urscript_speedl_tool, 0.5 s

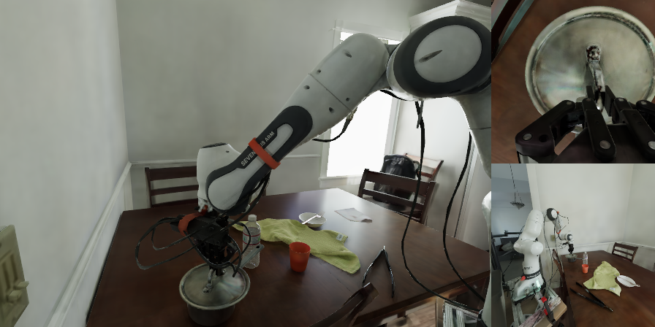R -71 423 585, 1 100 0, -88 1 48, 14. Camera 556, 1 21 98, 100 -3 0

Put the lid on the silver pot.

speedl(in_tool([0.000, 0.000, 0.000, 0.00, 0.00, 0.00]), a=5)
rq_move(255)
